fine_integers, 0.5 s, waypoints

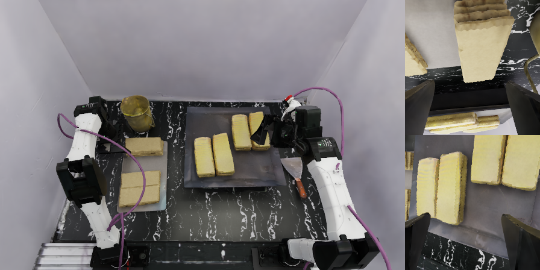R 354 -209 288, 68 37 -64, 14 -92 -38, 88. L 420 323 131, 12 -15 -98, 99 6 11, 88. Camera -82 31 985, 53 -2 -85, 0 -100 3
35411,-20932,28771,-25250,211,-10343,8840,41975,32274,13118,20367,21425,-379,8758

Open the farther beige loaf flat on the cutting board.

35418,-20931,28790,-25246,204,-10353,8840,43930,32809,12637,20757,21985,-332,8820
